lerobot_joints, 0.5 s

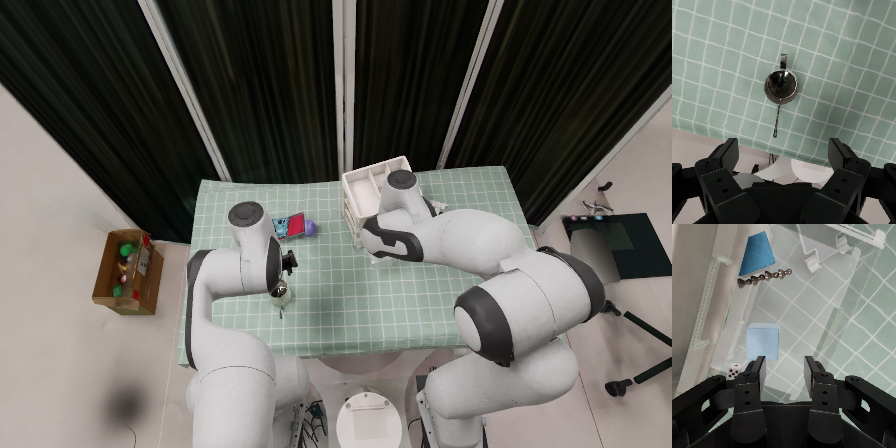R joints 15 -3 5 -145 0 143 26, 431 -102 147, 0 0 -100, -78 -62 0, 35. L joints 8 -50 -12 -165 -10 115 -58, 283 230 255, 0 0 -100, 31 -95 0, 80. Camera -114 50 1233, 49 1 -87, -2 -100 -2
{"right_j1.pos": 14.7, "right_j2.pos": -2.6, "right_j3.pos": 4.5, "right_j4.pos": -145.2, "right_j5.pos": 0.0, "right_j6.pos": 142.5, "right_j7.pos": 25.7, "right_grip.pos": 42, "left_j1.pos": 8.3, "left_j2.pos": -50.3, "left_j3.pos": -12.3, "left_j4.pos": -165.4, "left_j5.pos": -10.4, "left_j6.pos": 115.5, "left_j7.pos": -58.2, "left_grip.pos": 94}

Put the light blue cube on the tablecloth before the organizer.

{"right_j1.pos": 15.1, "right_j2.pos": -3.0, "right_j3.pos": 4.5, "right_j4.pos": -146.4, "right_j5.pos": -2.9, "right_j6.pos": 144.8, "right_j7.pos": 1.9, "right_grip.pos": 54, "left_j1.pos": 8.3, "left_j2.pos": -50.3, "left_j3.pos": -12.3, "left_j4.pos": -165.4, "left_j5.pos": -10.4, "left_j6.pos": 115.5, "left_j7.pos": -58.2, "left_grip.pos": 94}
